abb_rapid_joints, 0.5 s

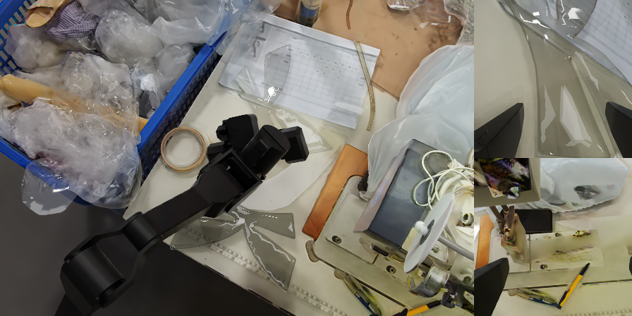R joints 0 69 74 -45 1 0, 347 -236 284, 77 -2 -64, -1 -100 2, 86. L joints -15 123 80 -4 -17 -54, 535 140 33, 70 12 -71, 55 -72 42, 57. Camera 216 -2 1129, 22 15 -96, 55 -84 0
T_ROB_R: MoveAbsJ [-0.3,68.6,74.1,-45.0,1.0,-0.5], vmax, fine, tool0;
T_ROB_R: g_MoveTo 86.0;
T_ROB_L: MoveAbsJ [-14.8,123.5,79.8,-4.3,-17.2,-54.3], vmax, fine, tool0;
T_ROB_L: g_MoveTo 57.3;

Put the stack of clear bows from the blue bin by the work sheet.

T_ROB_L: MoveAbsJ [-15.3,110.4,74.3,-11.5,-15.2,-46.0], vmax, fine, tool0;
T_ROB_L: g_MoveTo 66.3;
